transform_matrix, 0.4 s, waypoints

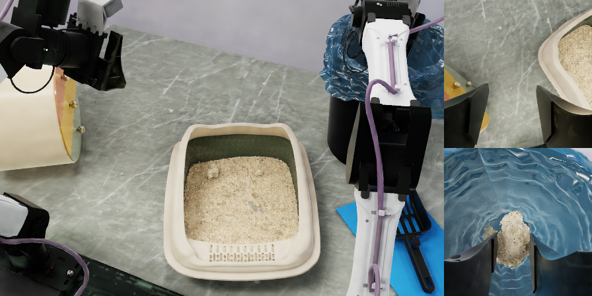R 572 -224 233, 75 -27 -60, -26 -96 10, 39. L 274 248 276, 78 -21 -59, -25 -97 1, 60. Camera -368 -250 903, 63 27 -73, 38 -92 -2
right matrix: 0.603 -0.264 0.753 0.572 -0.087 -0.960 -0.266 -0.224 0.793 0.095 -0.602 0.233; gripper: 0.039
left matrix: 0.577 -0.250 0.777 0.274 -0.142 -0.968 -0.207 0.248 0.804 0.009 -0.594 0.276; gripper: 0.060

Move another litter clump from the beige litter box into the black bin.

right matrix: 0.544 -0.268 0.795 0.584 -0.129 -0.963 -0.236 -0.220 0.829 0.026 -0.559 0.246; gripper: 0.000
left matrix: 0.577 -0.251 0.777 0.274 -0.143 -0.968 -0.206 0.248 0.804 0.008 -0.595 0.275
